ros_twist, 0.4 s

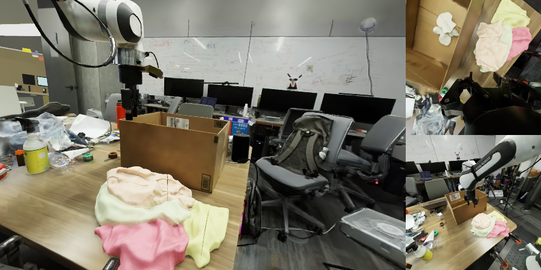R 560 86 306, 2 0 -100, -94 -33 -2, 61. Camera 17 -266 412, 96 16 -25, 18 -98 8

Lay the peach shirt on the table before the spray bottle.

twist: {linear: {x: -0.111, y: -0.015, z: -0.166}, angular: {x: 0.00, y: 0.04, z: 0.04}}
gripper: {position: 0.060}
